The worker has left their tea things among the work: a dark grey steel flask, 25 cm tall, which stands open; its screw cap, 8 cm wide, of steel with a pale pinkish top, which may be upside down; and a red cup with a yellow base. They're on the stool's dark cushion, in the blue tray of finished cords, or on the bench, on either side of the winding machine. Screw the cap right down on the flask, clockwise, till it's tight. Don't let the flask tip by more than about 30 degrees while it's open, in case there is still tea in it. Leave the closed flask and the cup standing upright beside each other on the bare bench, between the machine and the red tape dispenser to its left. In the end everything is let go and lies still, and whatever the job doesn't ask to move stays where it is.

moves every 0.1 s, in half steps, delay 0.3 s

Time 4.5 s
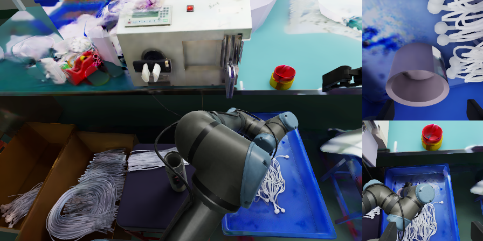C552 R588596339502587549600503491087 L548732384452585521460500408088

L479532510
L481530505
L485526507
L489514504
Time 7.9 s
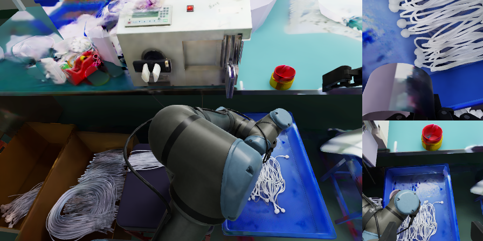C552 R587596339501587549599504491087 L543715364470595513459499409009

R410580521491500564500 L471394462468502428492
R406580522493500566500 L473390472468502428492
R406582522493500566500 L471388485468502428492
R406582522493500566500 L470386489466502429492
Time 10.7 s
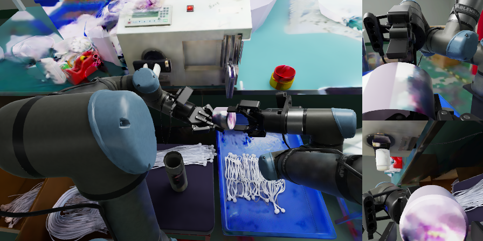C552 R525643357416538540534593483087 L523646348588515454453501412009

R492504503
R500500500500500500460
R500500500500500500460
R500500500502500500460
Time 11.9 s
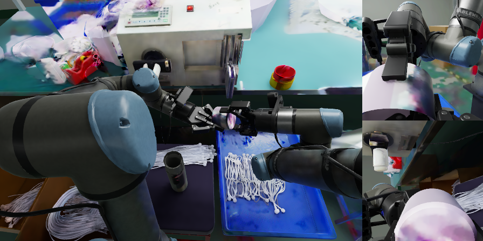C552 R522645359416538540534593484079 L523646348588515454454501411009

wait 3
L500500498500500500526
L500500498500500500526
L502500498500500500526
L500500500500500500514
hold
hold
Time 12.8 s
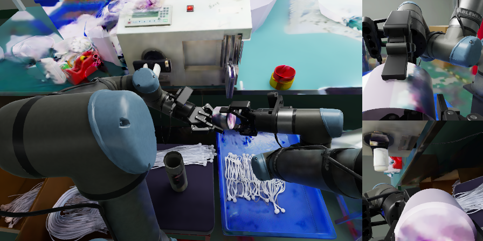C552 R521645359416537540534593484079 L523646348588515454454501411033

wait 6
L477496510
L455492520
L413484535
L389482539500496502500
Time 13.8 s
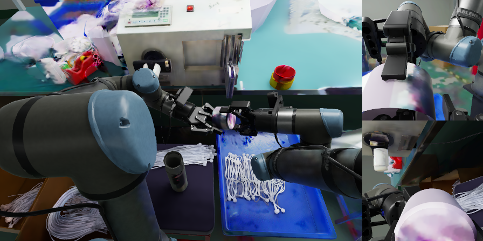C552 R521645359416537540534593484079 L522646348588515454453501412034

L372486510501482506540
L372492475502470510540
R493490495500492490490 L378518450502464512540
R486480492502484477490 L382544449500466512540
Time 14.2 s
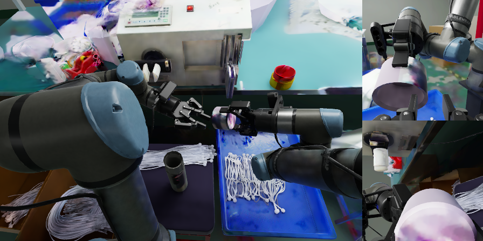C552 R521645359416537540534593484079 L504643354589516457457501410035

R478462488504474465490 L392572447500466510527
R473456486505470461490 L396580451500468510514
R471448485507464456490 L403592456502470510500
R469448485506462452490 L408598459502472510500
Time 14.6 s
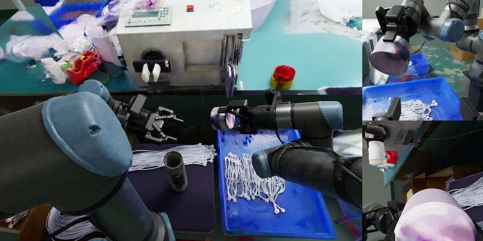C552 R519643357418548533546588487079 L482650345595524478478499402087

R466442481507458446490 L416608461501474508500
R464440480506456442490 L423612464501476508500
R464436478508454442490 L432612469501478506500
R464436480506454440490 L436610470501480506500
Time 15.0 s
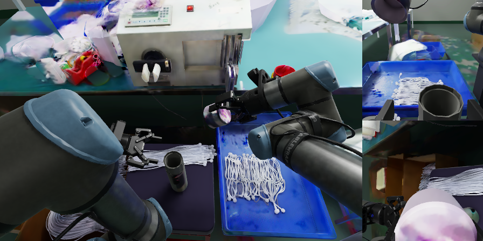C552 R514634354431571516572569504078 L464668337595530496496499400088

R464434480506452440490 L454584477499486504500
R462436482506452440490 L467560483499490504500
R464440482506454442490 L486528492
R467444483507458446490 L495512497
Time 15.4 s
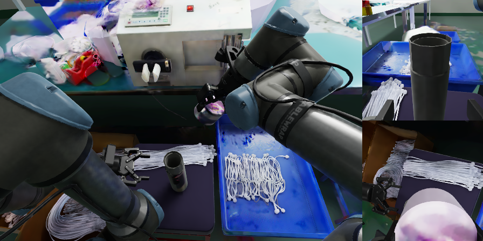C552 R507622350461592502588537531078 L452687331594534509509500400088

R476456488505468459490
R480468491503478471490
R491484497502490486490
R496492501501496496490
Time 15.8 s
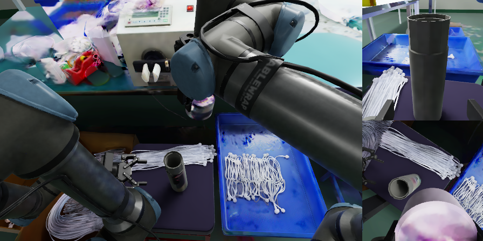C552 R501612346494600499583505556078 L451691330593535510511500401088

hold
hold
hold
hold
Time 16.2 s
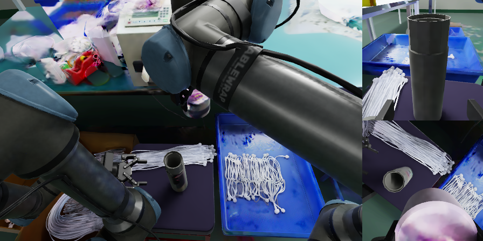C552 R500611346500600500580500559078 L451691330593535510511500401088

L523508502
L545518504
L564526507
L566528507
L564524507
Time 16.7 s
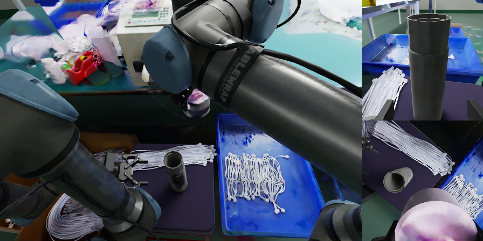C552 R500610346500600500581500559078 L455692331593534510511500401088

L560522506
L556520507
L554522505
L554520505
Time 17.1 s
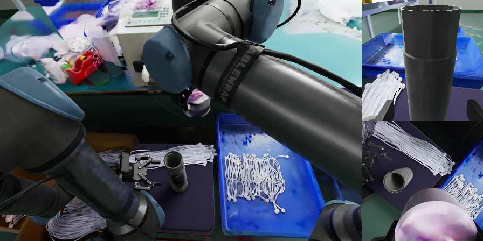C552 R500610346500600500581500559078 L466697332593535510511500401088

L554520505
L550518506
L544516507
L525510504
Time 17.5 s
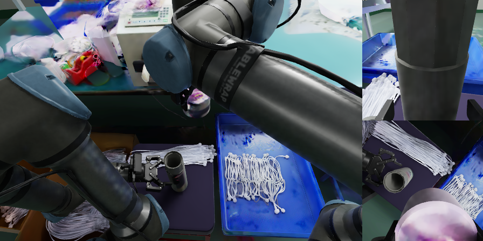C552 R500610346500600500581500559078 L477701333593535510511500401088

L510504500
L500500500500500500460
L498500500500500500460
L498500502500500500460
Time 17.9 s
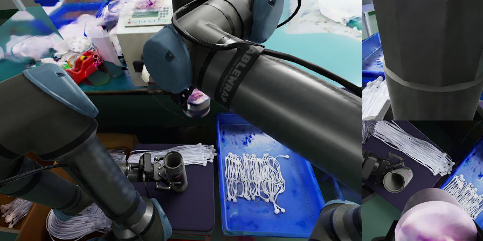C552 R500610346500600500581500559078 L482703334593534510511500401088

L498500500502500500460
L498500500502500500460
L500500500500500500460
hold
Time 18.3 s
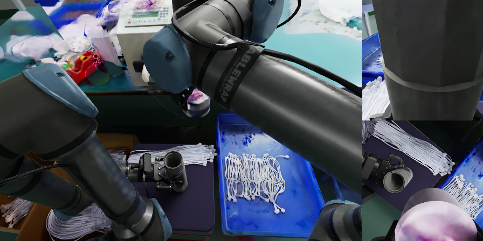C552 R500610346500600500581500559078 L482703334593534510511500401078

hold
hold
hold
hold
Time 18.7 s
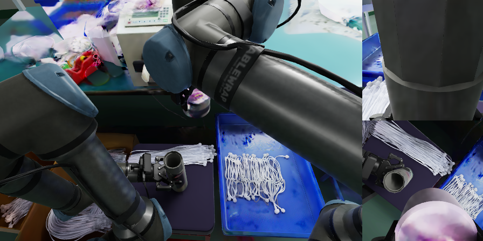C552 R500610346500600500581500559078 L482703334593534510511499401078

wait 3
L500470502
L501440504
L512394522
L521372539
L537364565
L546374579
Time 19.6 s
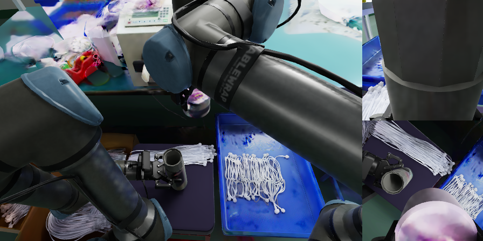C552 R500610346500600500581500559078 L483693335593534510511499401078

L556386590
L554392590
L543420572
L531442554
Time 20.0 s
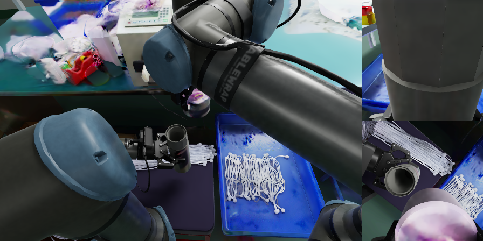C552 R500610346500600500581500559078 L491669348593534510511499401078

L515474526
L506488511
hold
hold
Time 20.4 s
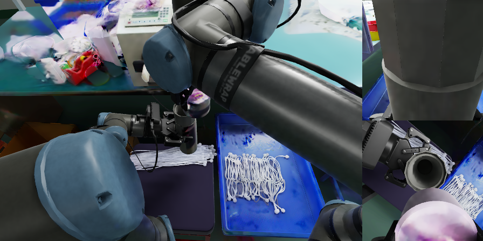C552 R500610346500600500581500559078 L497657359593534510511499401078

R483506519
R466512540
R451520559
R450526561
R467534542
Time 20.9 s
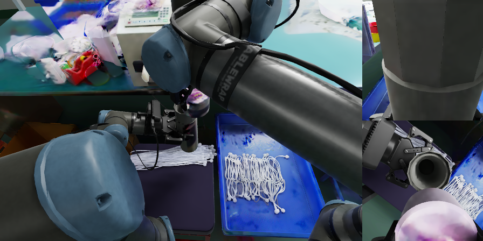C552 R497611349500600500581500559078 L497657359593534510511499401078

R483540521
R496526503
R498512500
hold
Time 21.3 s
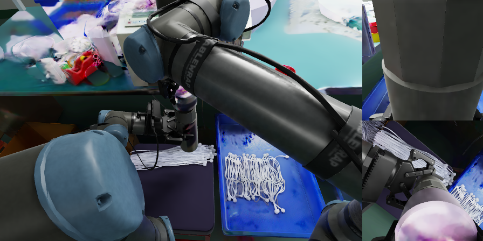C552 R491617357500600500581500559078 L497657359593534510511500401078

hold
R498508500
R498516500
R498522500
R500522500
R500526500
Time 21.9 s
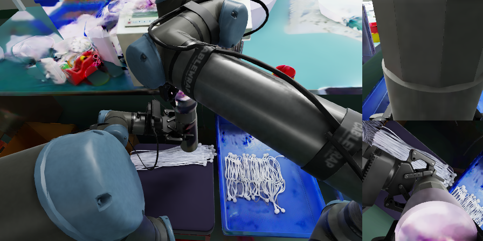C552 R491619357500600500581500559078 L497657359593534510511500401078

R500530500
R500534498
R500538498
R500538498
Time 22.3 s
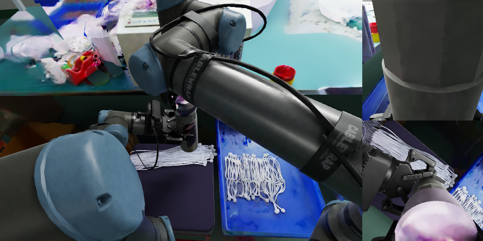C552 R491624358500600500581500559078 L497657359593534510511500401078

R500534498
R500520498
R500510498
hold
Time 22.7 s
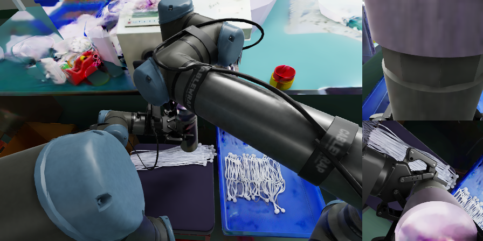C552 R491630358500600500581500559078 L497657359593534510511500401078

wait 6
R500504498
R500504498
R500504498
hold
hold
hold
hold
hold
R500514498
R500516498
R500514498
R500506498
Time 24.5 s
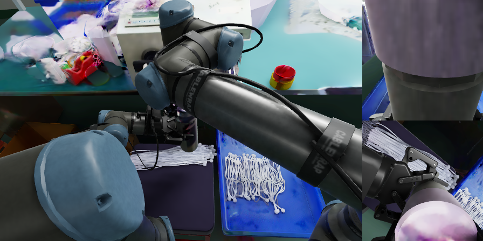C552 R491631358500600500581500559078 L497657359593534510511500401078

R500506498500516498490
R500506498500534498490
R500506498500544500490
R500506498498544500490
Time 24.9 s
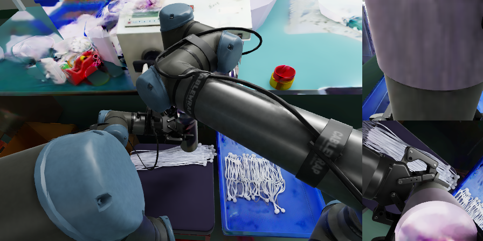C552 R491633358500600500582500558078 L497657359593534510511500401078

R500504498498544500490
R500504498498546498490
R500504498500546498490
R500506498500544500490
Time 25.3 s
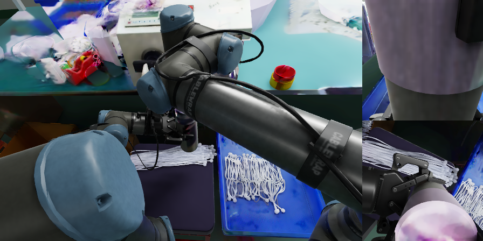C552 R491634358500600500595500532078 L497657359593534510511500401078

R500506498500544500490
R500506498500544500490
R500504498498546498490
R502504498498544498490
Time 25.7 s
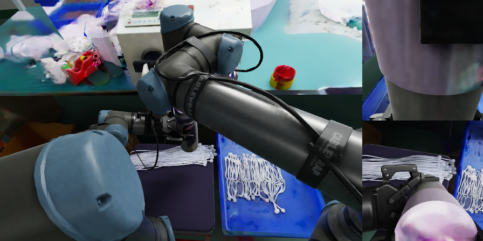C552 R490634358500600501600500503078 L497657359593534510511499401078

R502504498498544498490
R502506498500544498490
R502506498500544498490
R502506498500544498490
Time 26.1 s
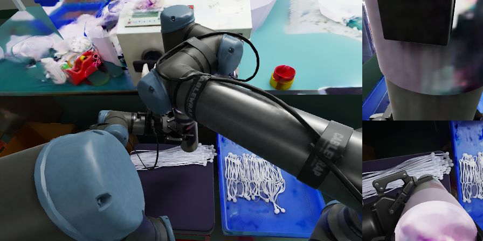C552 R490634358500600500597500475078 L497657359593534510511499401078

R502506498498544500490
R502504498498546500490
R502504498498546498490
R500508498498566500490
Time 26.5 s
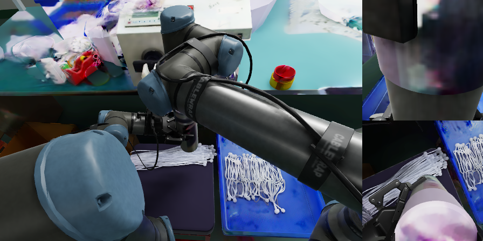C552 R490634358500600501586500448078 L497657359593534510511499401078

R500508498498570500490
R502506500500544500490 L500496502
R502504500500544498490 L500494502
R502506500500546498490 L500494502
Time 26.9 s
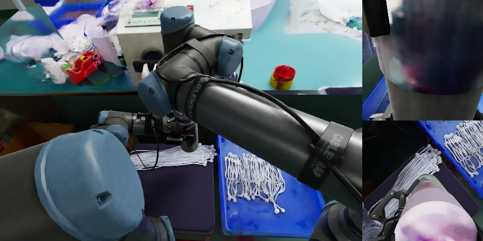C552 R490634358500600500567500426078 L497658359593534510511499401078

R500500500500500500490
R500500500500500500490
R500498500
R500498500500512500490
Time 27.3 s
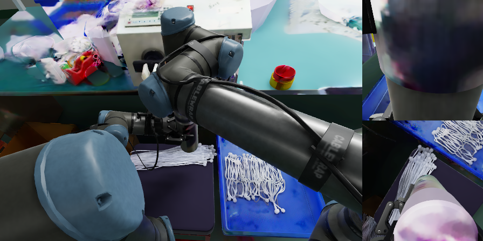C552 R490634358501600500548500412079 L497657359593534510511499401078

hold
hold
hold
R500496498
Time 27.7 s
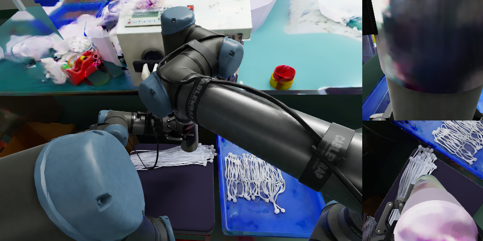C552 R490634358500600500550500413079 L497657359593534510511500401078

R500494500
R500494500
R500500500
R500500500
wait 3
R500500500500508500490
R500500500500514500490
R500500500500520500490
R500498500500518500490
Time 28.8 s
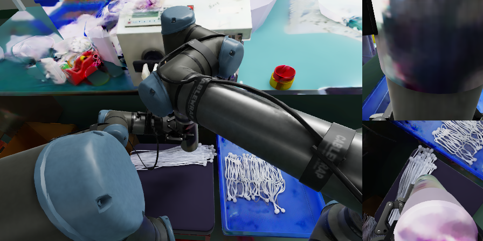C552 R490634358500600500549500413079 L497657359593534510511500401078

R500500500500500500490
R500500500500500500490
hold
hold
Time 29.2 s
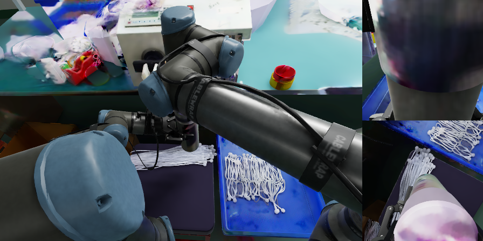C552 R491634358501600500540500408079 L497657359593534510511500401078

hold
hold
R500500500500500500514
R500500500500500500508
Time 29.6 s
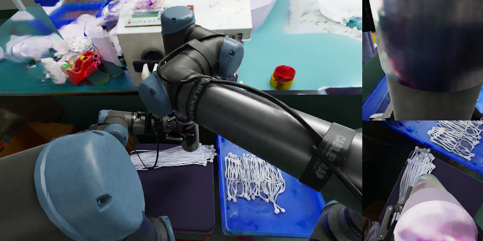C552 R491634358501600500541500409079 L497657359593534510511500401078

R500500500500500500508
R500500500500500500507
hold
hold
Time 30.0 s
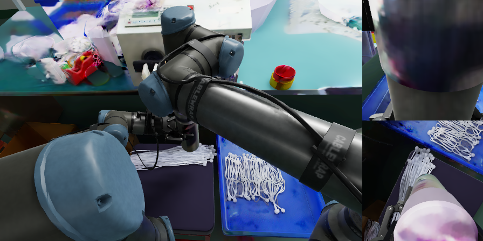C552 R491634358501600500541500409087 L497657359593534510511500401078

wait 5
R500474500
R500448500
R529436517508490497500
R558446533513480494500
R596480553521468490500 L478496516500494500490
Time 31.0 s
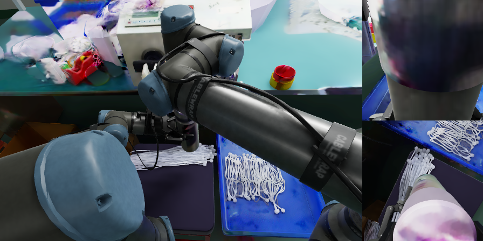C552 R491630358501600500541500409087 L497657359593534510511500401078

R610508560522464488500 L457490532500486500490
R622530562526460487500 L421480558500474500490
R622530558526460487500 L403474571502468500490
R624530552526458487500 L384470579500464500490
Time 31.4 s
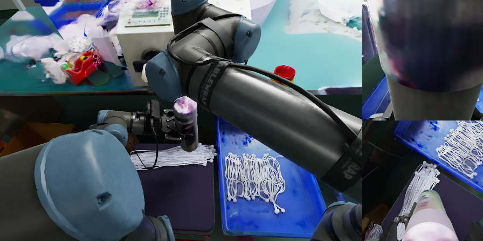C552 R505625366505599512556507417087 L493657361593534513515499401078

R626530548526458485500 L380468579500462500490
R625530544526458485500 L375466576500460500490
R627530541528458485500 L374468570502460500490
R627530541528458485500 L373468564502460500490
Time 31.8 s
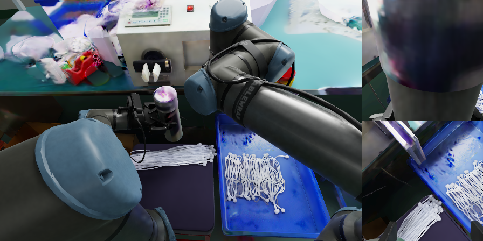C552 R528631376508595530577514437087 L474652375588535533536499407078

R627530541528458485500 L370468561500460500490
R624530550526458485500 L373468564500460500490
R621530555524458486500 L374470568500460500490
R617532565524460486500 L377470578500462500490
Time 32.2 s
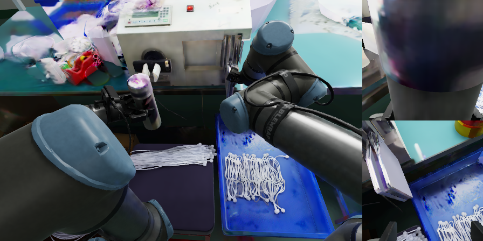C552 R551636384506587548592515463087 L450646387576534555559500419078

R615530570524462488500 L381472585500462500490
R611530581522464488500 L391472598500466500490
R606528586520466488500 L398476605500466500490
R596524589520468488500 L412478616500472500490
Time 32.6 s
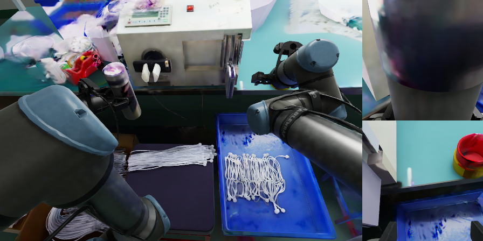C552 R573641396498578563599510490087 L427641401560535572577500436078

R592522586519470491500 L421482621500474500490
R568518566515476491500 L441488632500480500490
R548512547509484494500 L454494638500484500490
R522506521506492497500 L480502643500492500490
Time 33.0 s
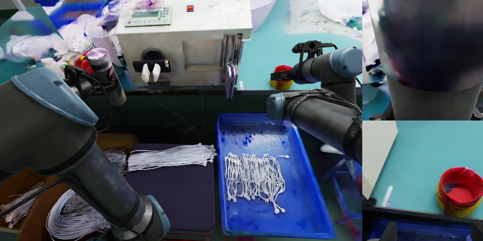C552 R592646411489570571599503512087 L409637422544535583588500453078

R510502510 L494506645
L506522619
R500504500 L505534590
L503544544
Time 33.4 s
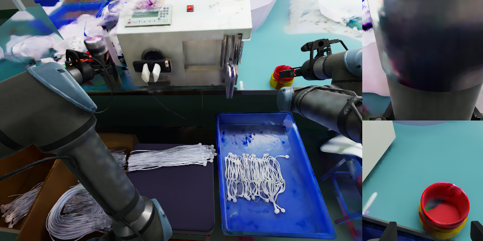C552 R598647417485566573598500520087 L403637448538535586591500459078

L503542520
L502534502
L502526500
L502512500
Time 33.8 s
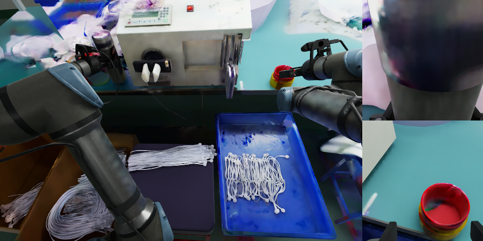C552 R598647417485567573598500520087 L404644459538535586591500459078

L502506500
L502506500
L502506500
L502506500
